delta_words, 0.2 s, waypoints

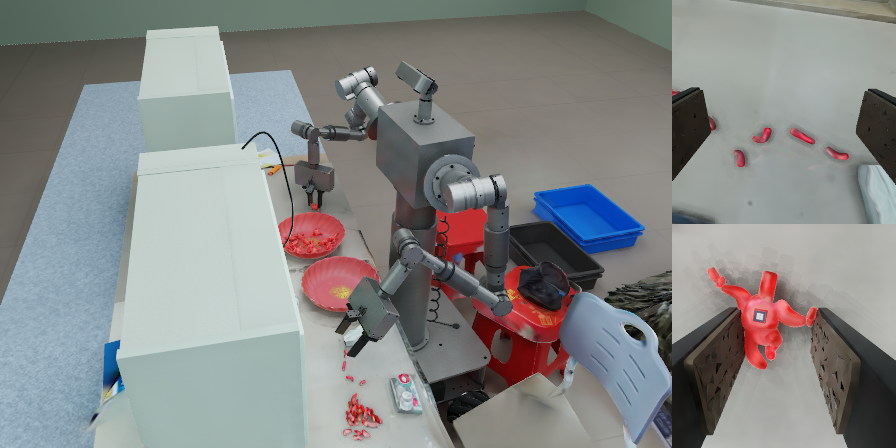R -81 1233 1950, 0 100 1, -90 0 45, 32. L 30 1131 1109, -54 82 -19, -35 -1 94, 78. Camera 1255, 0 56 83, 100 0 0

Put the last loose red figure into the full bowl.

R left 1 up 33 near 15 cw 1 close 32 L right 0
